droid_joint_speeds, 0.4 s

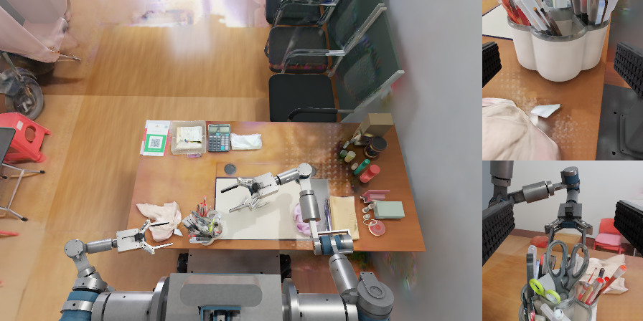R joints 138 -89 -98 -38 96 109 -94, 372 25 271, -40 92 1, 92 40 -1, 79. L joints -73 -90 56 -116 -82 108 84, 274 268 107, 26 -90 -34, -96 -27 0, 86. Camera 55 -37 1365, 41 0 -91, 1 -100 0

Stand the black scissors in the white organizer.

done
